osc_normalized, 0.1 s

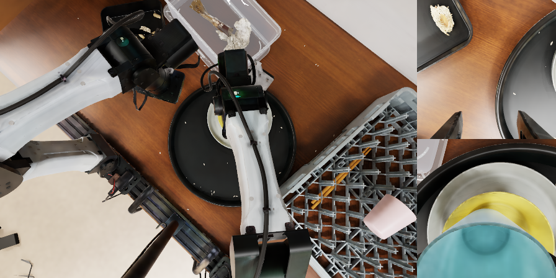R 343 76 102, 30 6 -95, 10 -99 -3, 74. L 242 232 154, 17 9 -98, 41 -91 -1, 43. Camera 149 6 769, 11 11 -99, 67 -74 -1

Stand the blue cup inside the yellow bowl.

[0.000, 0.000, 0.000, -0.001, 0.009, 0.000, -0.47, 0.000, 0.002, 0.000, 0.000, 0.000, 0.000, 0.05]
